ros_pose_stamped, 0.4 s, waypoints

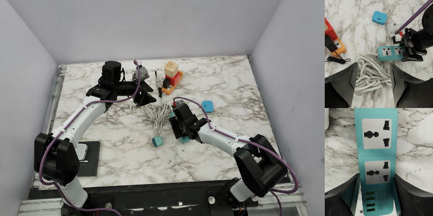R 314 -121 24, 49 17 -86, 33 -94 0, 54. L 415 6 204, 17 -93 -34, -96 -23 16, 52. Camera -3 -21 889, 45 -1 -89, -6 -100 -1
right_pose: {position: {x: 0.3141, y: -0.1213, z: 0.0240}, orientation: {x: -0.950, y: -0.164, z: -0.263, w: 0.044}}
right_gripper: {position: 0.0538}
left_pose: {position: {x: 0.4146, y: 0.0058, z: 0.2045}, orientation: {x: 0.669, y: -0.471, z: 0.408, w: 0.405}}
left_gripper: {position: 0.0524}

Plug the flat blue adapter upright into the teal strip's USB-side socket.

right_pose: {position: {x: 0.3089, y: -0.1219, z: 0.0204}, orientation: {x: -0.947, y: -0.192, z: -0.252, w: 0.050}}
right_gripper: {position: 0.0698}
left_pose: {position: {x: 0.4144, y: 0.0057, z: 0.2045}, orientation: {x: 0.669, y: -0.471, z: 0.408, w: 0.406}}
left_gripper: {position: 0.0532}
